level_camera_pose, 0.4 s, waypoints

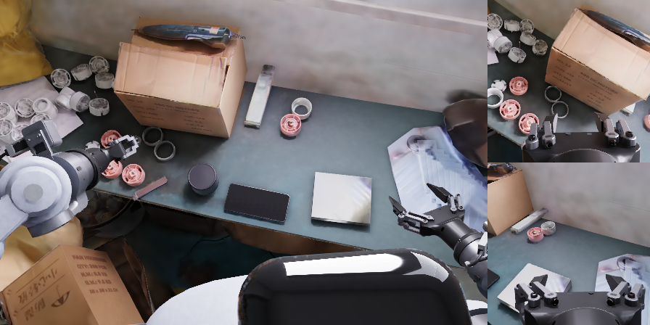R 353 795 268, -26 57 78, 95 0 32, 90. L -242 736 350, 16 77 61, 90 -37 23, 57. Camera 989, 0 92 39, 100 0 0
R588699317474557578595500532090 L439684337516577561590463523057

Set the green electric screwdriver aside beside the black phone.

L447675364521586546569453556056
